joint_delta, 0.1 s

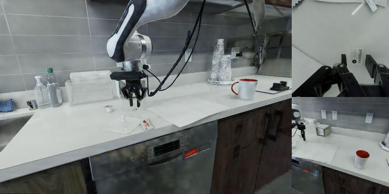R joints 33 37 -19 -87 12 124 54, 673 213 34, -1 -1 -100, 69 72 -2, 37. Camera 9 390 270, 90 -32 -28, -35 -94 -4

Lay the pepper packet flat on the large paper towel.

R492523506514510515497501
